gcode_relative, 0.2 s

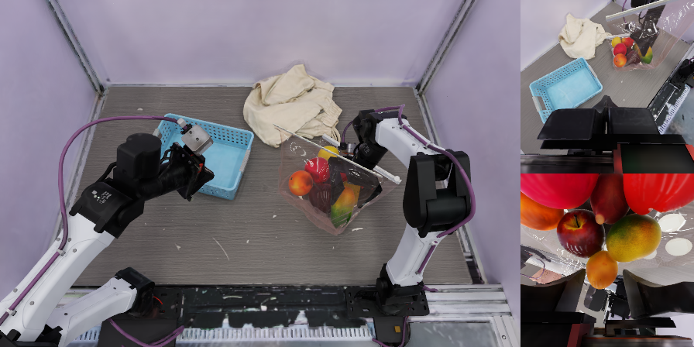R 250 -225 85, -19 29 -94, 2 -95 -30, 78. L 223 121 274, 59 -68 -44, -76 -65 0, 0. Camera -181 16 943, 52 -1 -86, -1 -100 0

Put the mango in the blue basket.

T1 G91 G1 X-1.1 Y1.0 Z-3.6 A0.1 B0.3 C0.1 S79.1
